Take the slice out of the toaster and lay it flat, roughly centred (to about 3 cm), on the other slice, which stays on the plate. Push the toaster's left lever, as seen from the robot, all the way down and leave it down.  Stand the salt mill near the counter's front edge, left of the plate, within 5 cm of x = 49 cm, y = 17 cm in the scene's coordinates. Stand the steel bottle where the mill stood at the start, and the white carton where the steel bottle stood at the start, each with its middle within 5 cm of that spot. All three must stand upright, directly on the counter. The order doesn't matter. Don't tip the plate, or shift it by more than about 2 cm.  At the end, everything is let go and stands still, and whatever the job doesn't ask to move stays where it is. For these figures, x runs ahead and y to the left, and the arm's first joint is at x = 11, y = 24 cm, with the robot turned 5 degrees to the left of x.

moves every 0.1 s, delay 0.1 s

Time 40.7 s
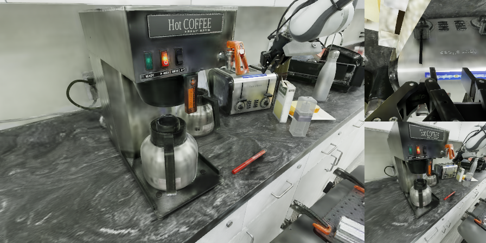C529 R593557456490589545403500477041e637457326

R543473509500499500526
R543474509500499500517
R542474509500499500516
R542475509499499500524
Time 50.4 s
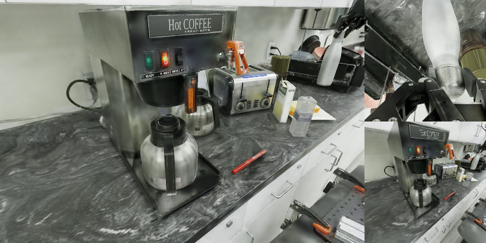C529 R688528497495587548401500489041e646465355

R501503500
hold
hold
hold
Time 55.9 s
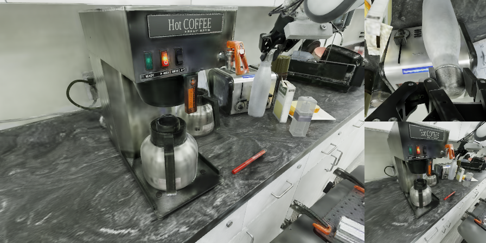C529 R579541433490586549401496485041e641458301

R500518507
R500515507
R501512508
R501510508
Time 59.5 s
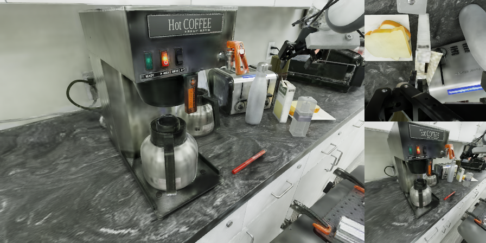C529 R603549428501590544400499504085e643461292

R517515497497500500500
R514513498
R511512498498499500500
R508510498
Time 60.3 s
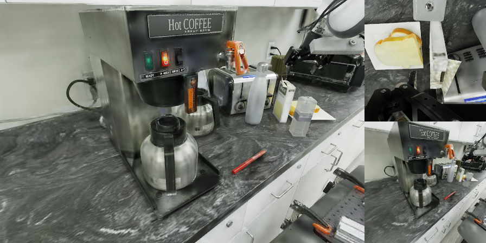C529 R610555428503591541400500508086e642460294

R505507499
R504505498
R503504497
R502503497
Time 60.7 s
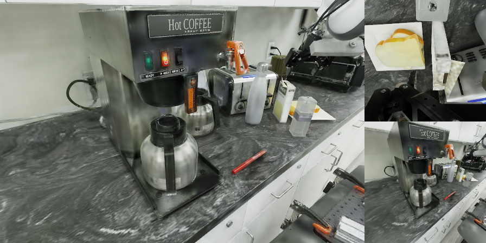C529 R611556429503591541400500509086e641460295

R502503497
R502502497
R502501497
R501500498
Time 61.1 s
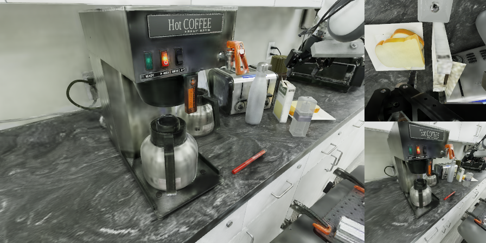C529 R612557429503591541400500508086e642460295

R499499498
R499498498
R498498498
R498499498
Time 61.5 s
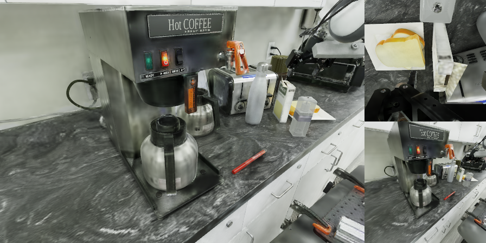C529 R612557428503591541400500507086e642460295

R498500498
R498500499
R498501499
hold
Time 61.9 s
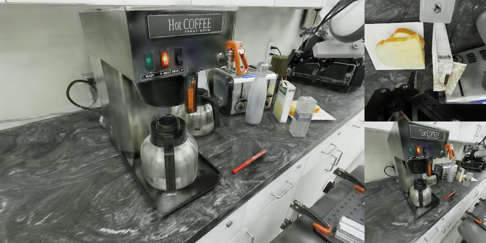C529 R612556428503591542400500507086e642460294

hold
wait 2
R500514505
R500529509499500500500
R499541514
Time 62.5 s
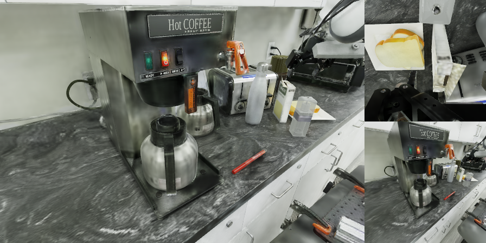C529 R612557428502591541400500506086e642460295

R501548520499499500494
R503551525499500499494
R503550527500501499495
R501539523
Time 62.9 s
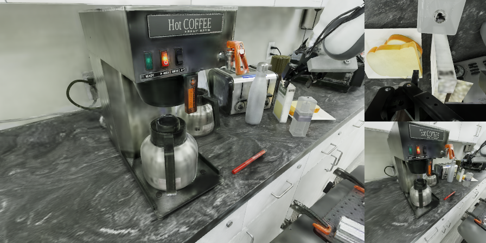C529 R612570431501591541400500504080e639458306

R499526519
R498517517
R498512517
R499509514
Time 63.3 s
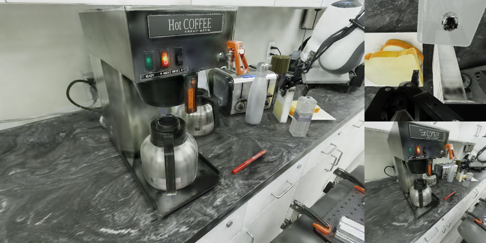C529 R612578434502592540400500504080e637457316

R499507512
R498505511501502501460
R498502510501502501460
R498501509501502501460
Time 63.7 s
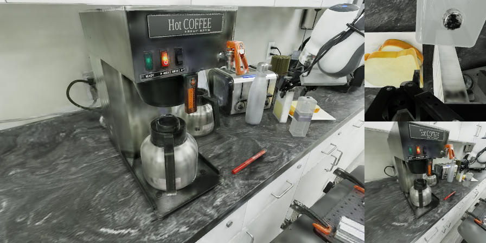C529 R612580435502592540400500504073e636457319

R499501509501502500460
R499501508501502500460
R499501507500501500460
R499502505500501501460
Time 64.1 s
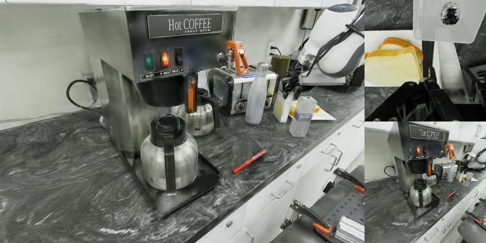C529 R612580436502591541400500505035e636457320

R500501503500500500469
R501502501500500500478
R500501499500500500480
R500501498500500500480
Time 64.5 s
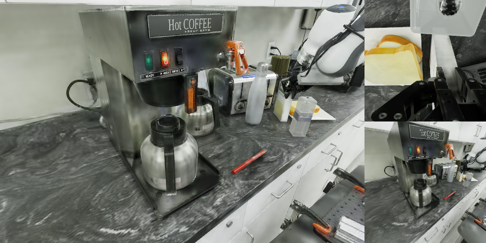C529 R612580438502591541400500506020e636457321

R500501498499500500480
R500501498
R500501498
R500501498
R500501498
R500477498
R500452498
R500437498
R499427498
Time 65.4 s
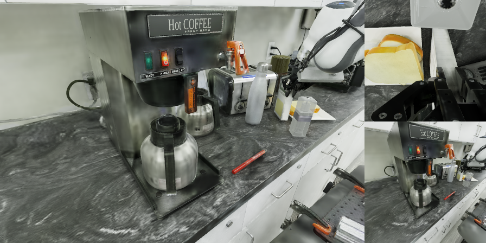C529 R612576438503592539400500507020e636457319

R500444495
R500465494
R500483493
R500493495
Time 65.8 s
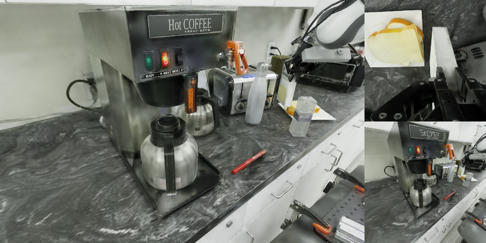C529 R612562439503591541400500507020e638457309

R500495496
R500495496
R500495496
R500495497
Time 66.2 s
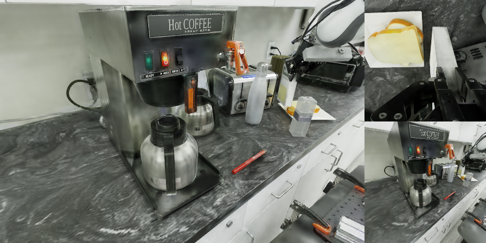C529 R612562438503592540400500506020e639457308

R500495498
R500497498
hold
hold
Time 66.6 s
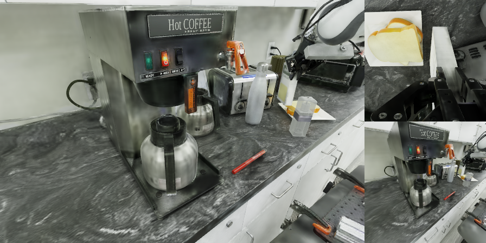C529 R612560438502592540400500505020e639457307

R501502499
R501502500
hold
hold
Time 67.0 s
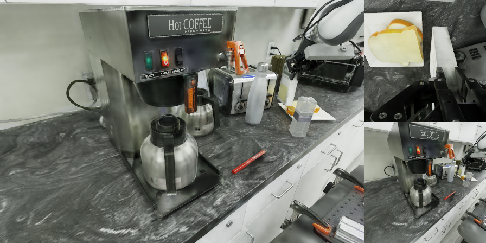C529 R612560437502592540400500506020e639457307

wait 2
R512497509501502500490
R524493517501504500490
R534490525502506500490
R541489531502507500490
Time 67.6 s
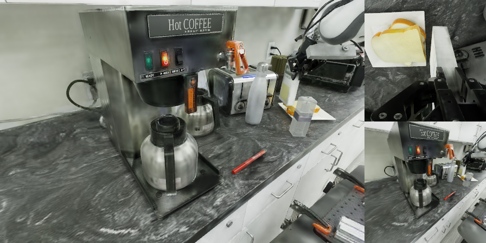C529 R615560438502592540400499508020e640457307

R543491535502507500490
R542495537501507499490
R541499538501507499490
R541502540501507499490
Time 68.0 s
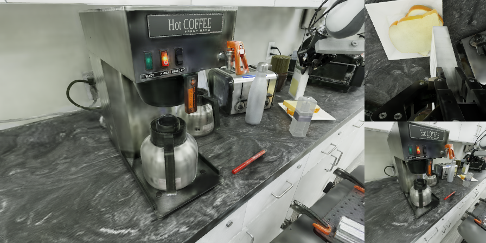C529 R628556445504591541401498516020e640457310

R541504540501507499490
R543506541502507498490
R543507541502507498490
R543508541502507498490
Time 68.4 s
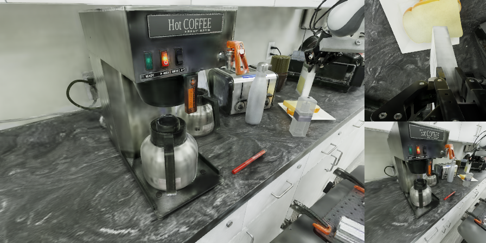C529 R639557453507591542403497523020e640456317

R543508541502507498490
R544508542501507498490
R544508541501507498490
R544508542502507498490
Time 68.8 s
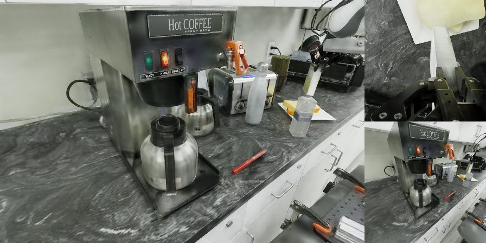C529 R651558461510590542405496531020e641457326

R545509542502507498490
R544509541502507498490
R544513541501507498490
R543517540501506498490
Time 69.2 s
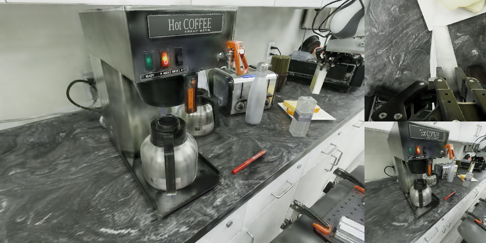C529 R663560469513590542408496538020e643458335

R541520540502506499490
R538528537502505499490
R533533533501504499490
R528535529501503500490
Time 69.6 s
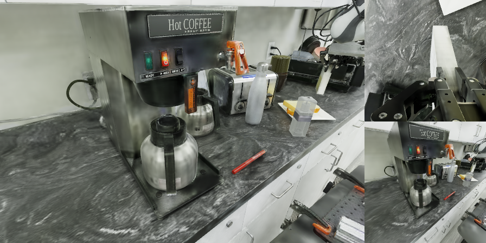C529 R674564477516589542410496544020e645461345

R522531525
R516527521
R511524517
R507521514
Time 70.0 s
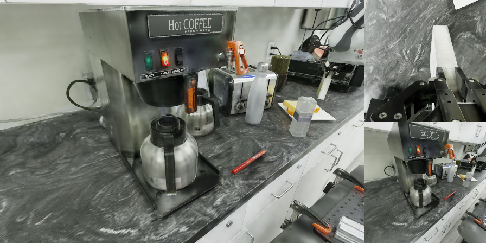C529 R680573481517590541411496546020e647464353

R505518512
R505516511
R505515510
R505515510
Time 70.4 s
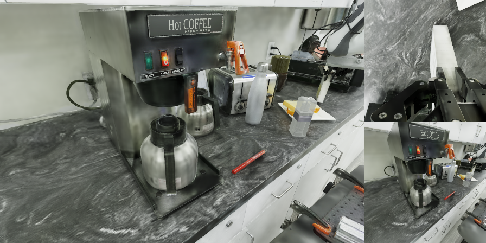C529 R681577482517590541411496546020e647466356

R505512509
R504512509
R504511509
R504509509
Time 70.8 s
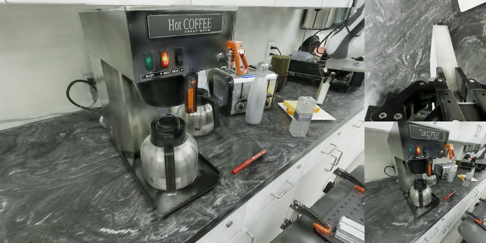C529 R681579482517590541411496546020e647467358

R504508509
R504506508
R504505508
R503505508
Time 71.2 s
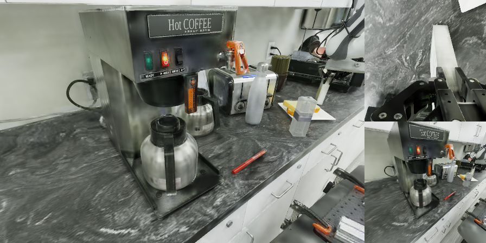C529 R681580482517590541411496546020e648467358

R503505508
R503505507
R501505506
R500504503
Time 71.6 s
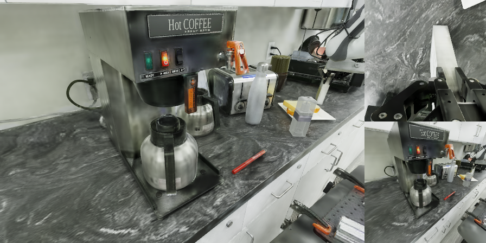C529 R683580484517589542411496546020e648468359

R499503501
R499503499
R499503499
R498503498
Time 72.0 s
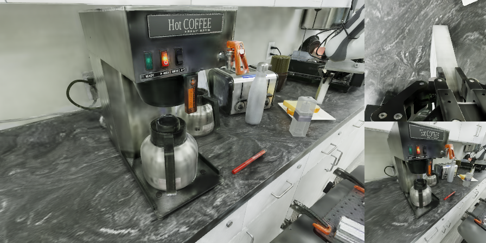C529 R683580485517589543411495545020e648468360

R498503498
R499503498
R499503498
R499503498
R499503498
R499503498499501500540
R499503498499501500540
R499503498499501500540
R499499499500501500540
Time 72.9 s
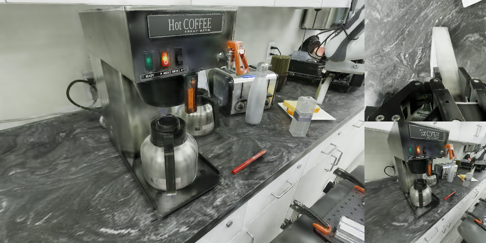C529 R683582484517589542411496545033e648469360

R499493500501501500536
R499490501501501500527
R499491501501501500519
R499492499501501500510
